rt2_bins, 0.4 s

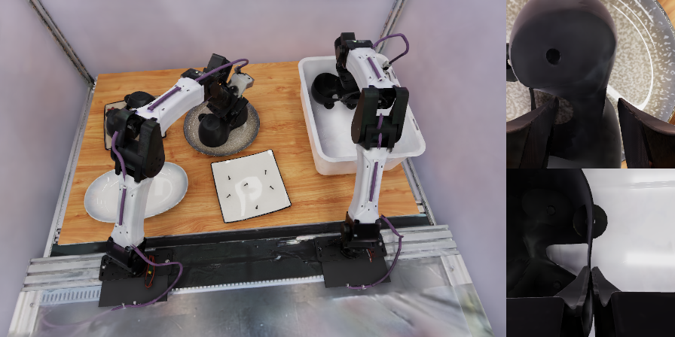R 493 -386 85, 16 -46 -87, -98 3 -19, 4. L 451 25 77, 34 -34 -88, -76 -65 -4, 56. Camera -166 -18 847, 47 -3 -88, -8 -100 -1

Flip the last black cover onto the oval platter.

0 117 129 177 139 117 142 255 121 134 175 97 118 130 90
